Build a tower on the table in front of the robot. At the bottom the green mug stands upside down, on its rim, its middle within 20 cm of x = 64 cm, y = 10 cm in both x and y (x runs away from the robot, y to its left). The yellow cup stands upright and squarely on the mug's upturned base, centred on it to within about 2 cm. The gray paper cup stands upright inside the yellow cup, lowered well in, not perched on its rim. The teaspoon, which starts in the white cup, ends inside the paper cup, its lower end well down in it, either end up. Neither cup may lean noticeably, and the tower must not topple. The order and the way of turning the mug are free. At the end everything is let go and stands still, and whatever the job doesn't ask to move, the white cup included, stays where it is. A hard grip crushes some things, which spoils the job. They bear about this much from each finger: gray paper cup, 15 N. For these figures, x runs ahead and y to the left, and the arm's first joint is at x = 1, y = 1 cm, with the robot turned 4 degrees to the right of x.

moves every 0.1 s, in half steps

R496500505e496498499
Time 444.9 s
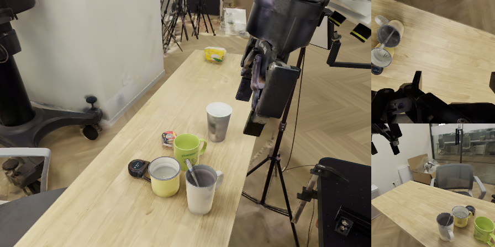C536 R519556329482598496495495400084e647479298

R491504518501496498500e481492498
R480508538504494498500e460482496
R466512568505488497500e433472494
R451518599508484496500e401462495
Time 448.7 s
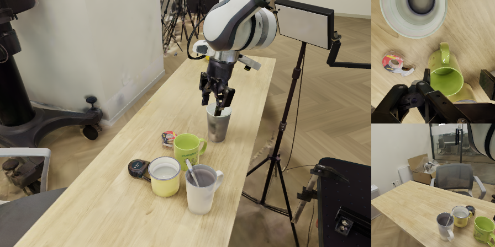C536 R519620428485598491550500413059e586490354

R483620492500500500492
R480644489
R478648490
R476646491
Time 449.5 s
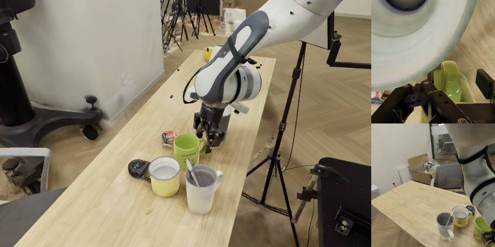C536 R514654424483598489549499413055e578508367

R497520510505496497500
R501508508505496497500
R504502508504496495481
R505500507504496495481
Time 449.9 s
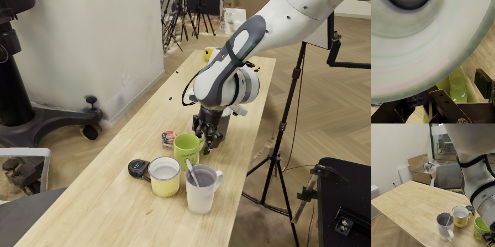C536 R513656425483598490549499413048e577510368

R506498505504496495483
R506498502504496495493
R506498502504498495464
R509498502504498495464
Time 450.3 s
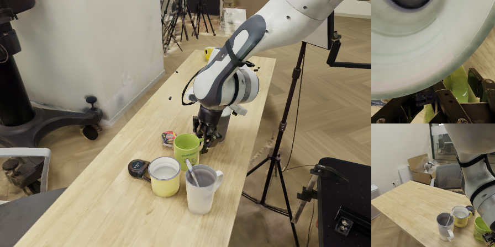C536 R512656425483598490549500413032e577510368

R509498502504498495464
R509498502504498495471
R509498502504498495479
R509498502504498495483
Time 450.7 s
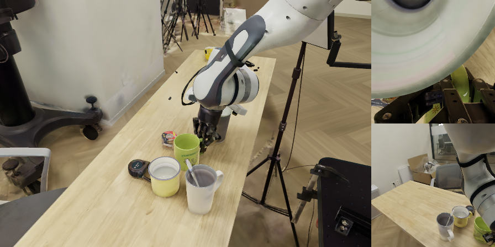C536 R512656425483598490550500413017e577510368

R507498501502498494483
R507498501501500496483
R507498501
R506498499
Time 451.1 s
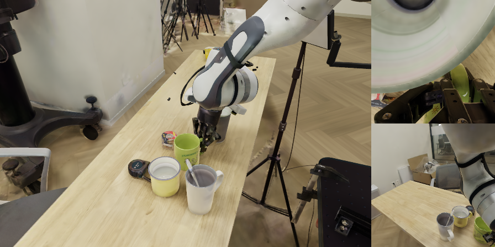C536 R513656425485599492551500414017e576510367

R506498499
R504498498
R501498496
R501498496
R499498494
R499498494
R499498494
R499498494
R499498494
R499498494
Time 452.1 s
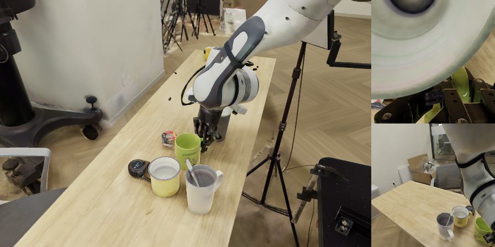C536 R513656426486599492550500413017e576510367

R500498497
R500498497
hold
hold
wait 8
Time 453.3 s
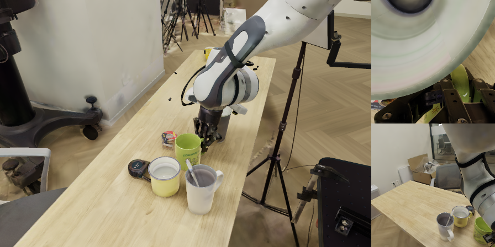C536 R514656425486599491550499413017e576510367

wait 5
R499488502
R499480502
R499456502
R500436500
R501412498
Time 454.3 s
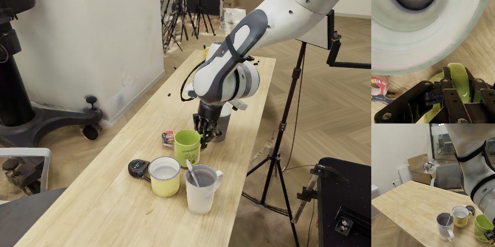C536 R513650426485599491550500414017e577506365

R503394497
R504384495
R503380493
R505382491
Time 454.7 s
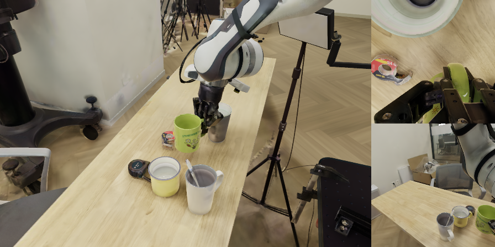C536 R513634426486599492552500414017e581498359

R502384491
R500386490500502497490
R498388490502498494490
R489392481511488483490
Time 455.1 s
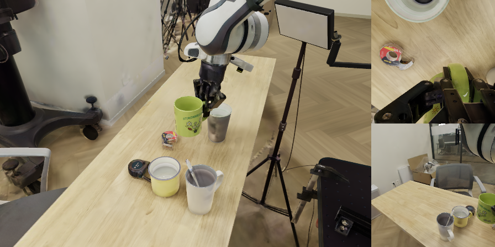C536 R514617425488599492554500416017e584490352

R482398475520480472490
R462406454531468461490
R444410439541458453490
R425420418549452452490
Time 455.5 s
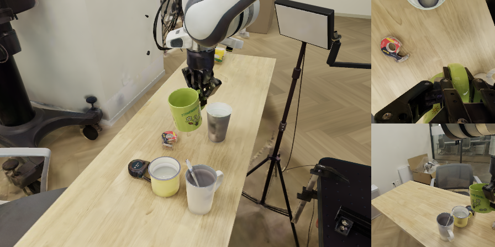C536 R509603418507600506569499427017e583484342

R412426406553450453490
R401438394557452458490
R396448387559452463490
R389462382562454468490
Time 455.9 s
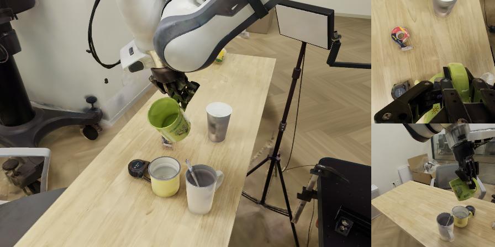C536 R495594400523590537586499449017e577482330

R383472380561452472490
R381486380564452478490
R375500381566452482490
R376520387568450486490
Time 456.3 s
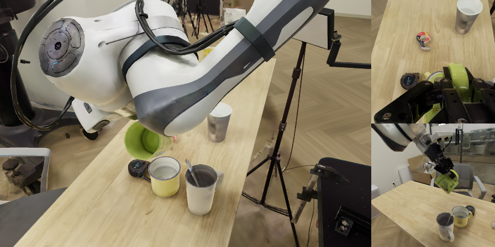C536 R479590380520569570596499474017e569484321

R376532392570450490490
R386546408571448495490
R395554420572448499490
R416570445564456503490
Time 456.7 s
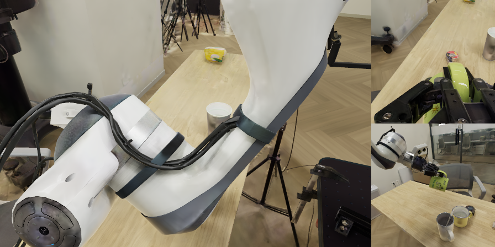C536 R466595365499539592600499501017e558491314

R436582461556462504490
R455600482540472504490
R467612494529482505490
R473622501518490507490
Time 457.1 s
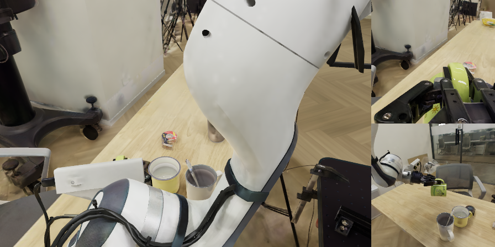C536 R462609361485522596599498515017e547502311

R472628503513494506490
R470626502509498505490
R469622500509498505490
R470604499508498506490
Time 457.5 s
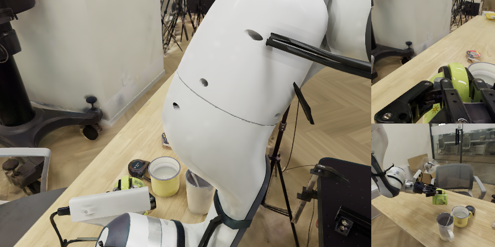C536 R462626361484521596599498517017e540513311

R470586499508498506490
R471560497509498505490
R473538499509498505490
R473522499509498505490
